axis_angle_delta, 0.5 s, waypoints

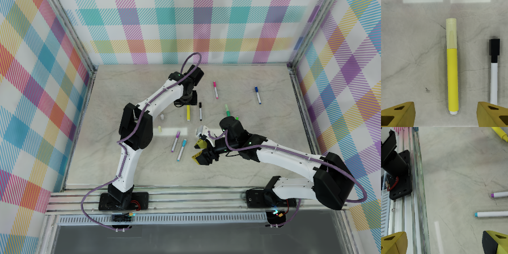R 152 4 162, -1 87 -49, 92 -19 -35, 56. L 431 42 109, 36 0 -93, -3 -100 -1, 46. Camera -188 32 982, 48 -1 -88, -2 -100 0

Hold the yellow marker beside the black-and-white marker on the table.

right position: -0.3 0.2 0.6; rotation: 0.95 -0.28 -0.14 2.2; gripper: 5.6
left position: 0.6 -0.4 -1.2; rotation: -0.54 -0.10 0.84 1.4; gripper: 4.7
